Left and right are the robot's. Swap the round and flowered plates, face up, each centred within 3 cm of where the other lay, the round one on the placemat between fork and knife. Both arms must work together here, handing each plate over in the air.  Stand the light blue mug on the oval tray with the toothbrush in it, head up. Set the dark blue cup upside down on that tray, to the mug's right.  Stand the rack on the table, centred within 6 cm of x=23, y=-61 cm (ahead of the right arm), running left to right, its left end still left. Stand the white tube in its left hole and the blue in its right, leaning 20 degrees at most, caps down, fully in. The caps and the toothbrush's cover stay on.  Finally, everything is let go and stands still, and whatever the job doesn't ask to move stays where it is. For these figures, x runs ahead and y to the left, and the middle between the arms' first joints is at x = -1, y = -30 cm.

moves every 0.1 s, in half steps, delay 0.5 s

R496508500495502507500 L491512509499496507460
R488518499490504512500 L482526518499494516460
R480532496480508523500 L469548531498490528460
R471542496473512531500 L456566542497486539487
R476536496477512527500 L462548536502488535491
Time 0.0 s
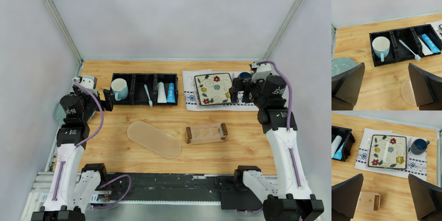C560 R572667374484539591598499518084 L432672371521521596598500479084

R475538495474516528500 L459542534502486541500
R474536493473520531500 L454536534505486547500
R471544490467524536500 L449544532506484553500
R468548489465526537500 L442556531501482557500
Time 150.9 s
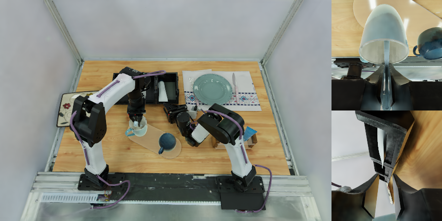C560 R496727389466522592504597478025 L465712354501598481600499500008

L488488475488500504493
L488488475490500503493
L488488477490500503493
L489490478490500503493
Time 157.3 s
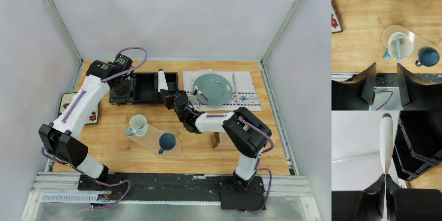C560 R493699394468522592504597478001 L453684365499594535600501500040

hold
hold
hold
hold
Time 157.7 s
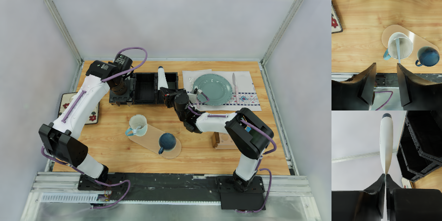C560 R493694394468519593501598481001 L453684365499594535600501500040

hold
R500504500
R500504500
R500504500
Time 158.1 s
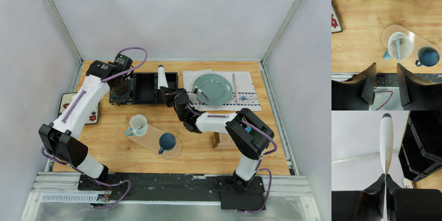C560 R492693394468518593500598481001 L453684365499594535600501500040

R507498505495500498500
R512492510491500495500
R525478514483502493500
R538470515475502490500
R557462512468504489500
R568468507464504486500
R575484490456502484500
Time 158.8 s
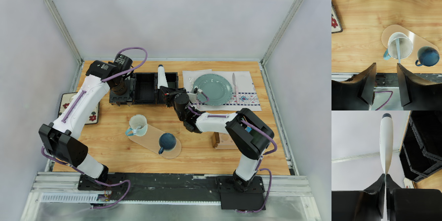C560 R492692394468518593500598481001 L453684365500594534600501500040

R578500477453500481500
R582512457449500483500
R582516444450502485500
R568522444456502488500
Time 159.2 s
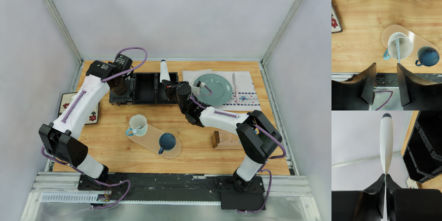C560 R498681398471523593500597475001 L453684365500594534600501500040

R567524438459502489500
R569522432460504491500
R573520431460504491500
R577512426461506493500
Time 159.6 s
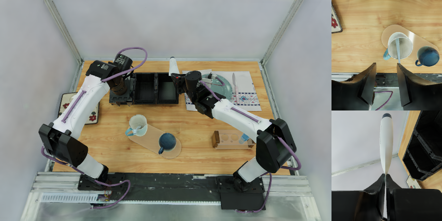C560 R508673396475538589503592462001 L453684365500594534600501500040

R578510423461506493500
R579516421459506494500
R579524416456506493500
R580530414456506493500
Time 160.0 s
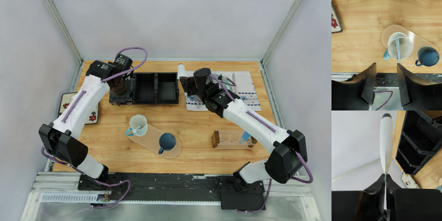C560 R517671387477550584504586450001 L453684365500594534600501500040

R578532410454506493500
R557536430462504494500
R556538428462504494500
R557540425462504494500
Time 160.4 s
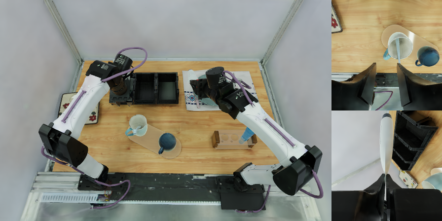C560 R527665379480558579502581442001 L453684365500594534600501500040

R569540414460504495500
R554534429467504496500
R551536423467502496500
R550542420465502497500
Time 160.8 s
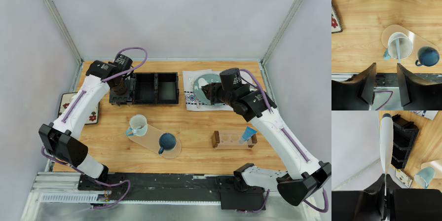C560 R536664370483566573500575433001 L453684365500594534600501500040

R561548412461502497500
R549546427465500497500
R540552418465498497500
R532562411462496499500
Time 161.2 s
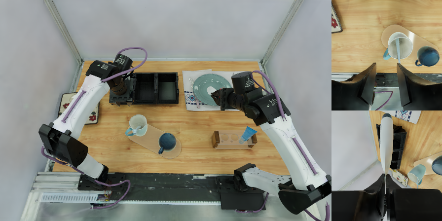C560 R545664361485571569497569428001 L453684365500594534600501500040

R537568399460498500500
R537578390456500502500
R528586386454500502500
R518586393453498505500
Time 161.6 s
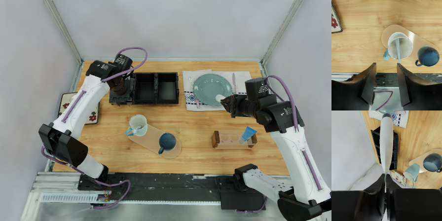C560 R553664353487575564493564424001 L453684365500594534600501500040

R509578411458496505500
R505574424460496504500
R499572436461494506500
R498572441461496506500
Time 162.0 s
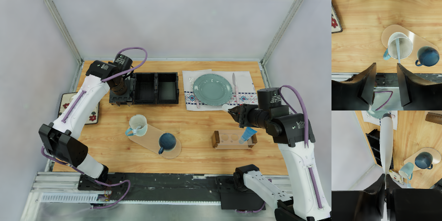C560 R560667342488578561489560421001 L453684365500594534600501500040

R498568447462496505500
R494558456467494505500
R493554463469494504500
R495554471469494504500
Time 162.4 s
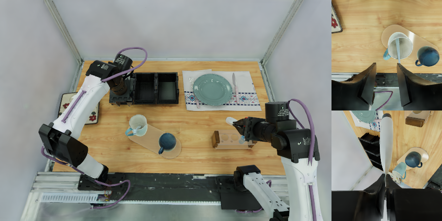C560 R562671332487581557486555418001 L453684365500594534600501500040

R494558474467494505500
R495560476467494505500
R493558477470494506500
R493554477470494506500
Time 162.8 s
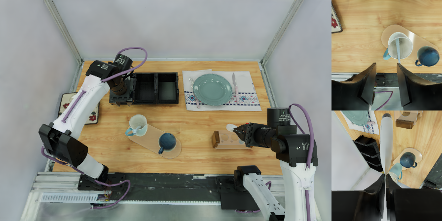C560 R563675329487583554485552416001 L453684365500594534600501500040

R492546479474494506500
R490538480476494505500
R490536480477494507500
R490534480477494507500
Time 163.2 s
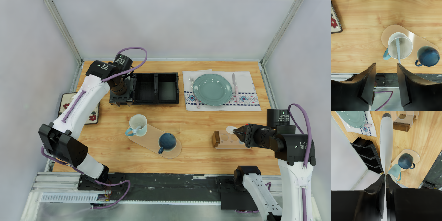C560 R564678329488585551485549414001 L453684365500594534600501500040

R490534480477494507500
R491532482479496506500
R491524482482496504500
R496514487488498504500
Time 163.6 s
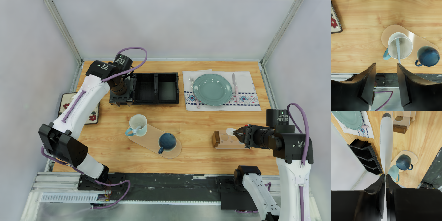C560 R564679329488586549485548413001 L453684365500594534600501500040

R497504490494500501500
R499502494
hold
hold
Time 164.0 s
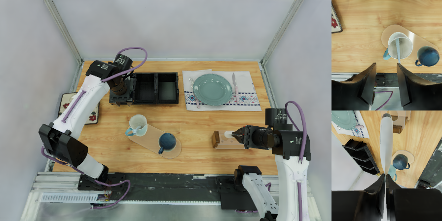C560 R563683328485589542486541410001 L453684365500594534600501500040

hold
hold
hold
hold
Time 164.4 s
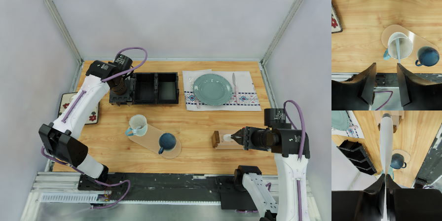C560 R563684326484590540486538408001 L453684365500594534600501500040

hold
hold
hold
hold
hold
